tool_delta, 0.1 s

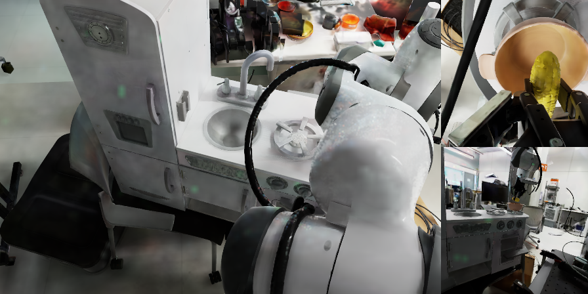R 378 665 567, 11 96 26, -92 0 40, 32. Camera 1047, 0 80 60, 100 0 0

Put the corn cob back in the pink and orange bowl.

R504500513500500500468
